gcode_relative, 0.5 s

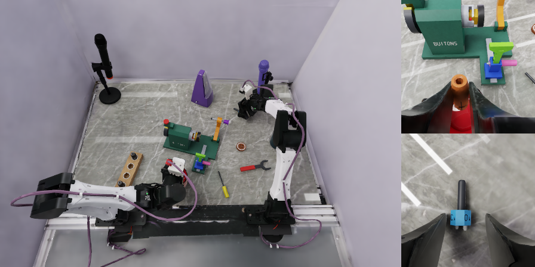R 537 -250 21, 48 55 -68, 74 -67 -2, 55. L 165 74 154, 94 -25 -24, -27 -96 -4, 22. Camera -165 17 978, 51 -4 -86, -2 -100 3

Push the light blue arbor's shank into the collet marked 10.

T1 G91 G1 X0.4 Y0.4 Z-0.2 A0.0 B0.0 C0.0 S53.7
T2 G91 G1 X0.0 Y0.0 Z0.0 A0.0 B0.0 C0.0 S0.0
